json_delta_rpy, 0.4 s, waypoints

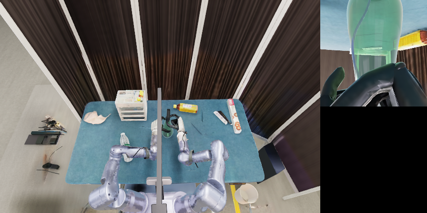R 516 -41 235, 43 89 18, 90 -44 0, 28, tips -18 92 116, -35 117 140, -30 78 86, -50 76 81, -58 75 62. L 513 -36 152, 31 -81 -50, 93 36 0, 90, tips 14 71 136, 21 148 143, 26 79 86, 39 79 72, 57 73 66. Camera -123 -21 1310, 57 3 -82, 3 -100 -1

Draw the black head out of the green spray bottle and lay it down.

{"right": {"position": {"x": 0.1, "y": -0.1, "z": 0.1}, "rotation": {"roll": 0.0, "pitch": -0.1, "yaw": 0.0}, "grip": 0.00, "thumb": {"thumb_x": 0.0, "thumb_y": 0.0, "thumb_z": 0.1}}, "left": {"position": {"x": -0.2, "y": -0.4, "z": -0.1}, "grip": 0.19, "thumb": {"thumb_x": -2.4, "thumb_y": 11.3, "thumb_z": -11.0}, "index": {"index_x": 3.5, "index_y": -16.2, "index_z": 0.6}}}
